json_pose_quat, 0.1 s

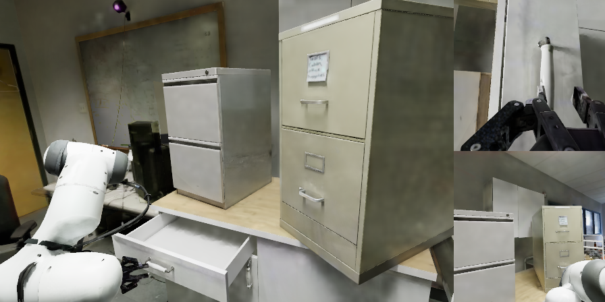R 352 207 -91, 85 -50 -17, -21 -1 -98, 38. Camera -168 -551 589, 81 54 -24, 54 -84 -5
{"arm": {"position": [0.352, 0.207, -0.091], "rotation": [0.286, -0.417, 0.642, -0.576], "gripper": 0.038}}

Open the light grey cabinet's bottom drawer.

{"arm": {"position": [0.356, 0.225, -0.023], "rotation": [0.270, -0.419, 0.628, -0.598], "gripper": 0.069}}
